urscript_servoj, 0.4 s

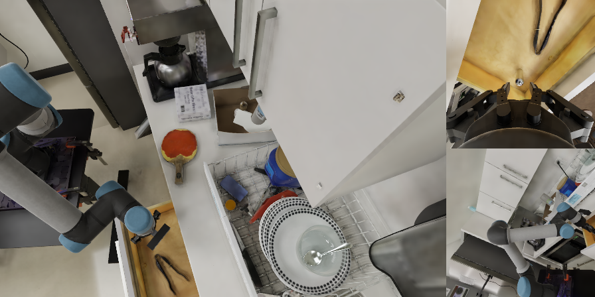R joints -224 -55 111 -136 -91 -4, 462 -268 -45, -13 11 -99, -65 -76 0, 47. Camera 730 -513 1076, 4 45 -89, 100 -7 0
servoj([-3.9158, -0.9608, 1.9413, -2.3787, -1.5823, -0.0714])
rq_move(114)

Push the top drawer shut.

servoj([-3.9447, -1.0316, 1.9990, -2.4126, -1.5527, -0.2527])
rq_move(113)
